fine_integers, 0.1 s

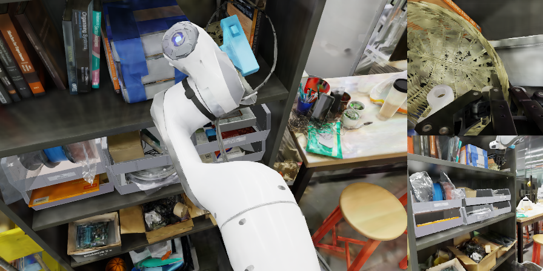R 507 -204 824, 52 -47 -71, -84 -13 -52, 7. Camera -108 35 1329, 63 -18 -75, -28 -96 0
50672,-20401,82373,-20161,20456,-11728,691

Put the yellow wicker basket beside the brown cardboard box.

50524,-20512,82538,-20136,20453,-11719,46
